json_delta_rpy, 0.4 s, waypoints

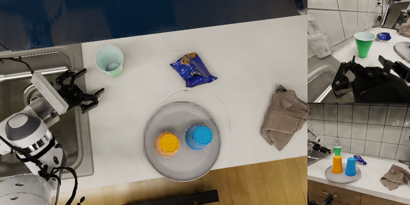R 696 183 66, 53 -77 -36, -82 -57 2, 87. Camera 441 23 907, 18 -3 -98, -14 -99 0

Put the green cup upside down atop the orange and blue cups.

{"arm": {"position": {"x": 45.1, "y": -56.9, "z": -26.7}, "rotation": {"roll": -0.2, "pitch": -1.3, "yaw": -0.1}}}
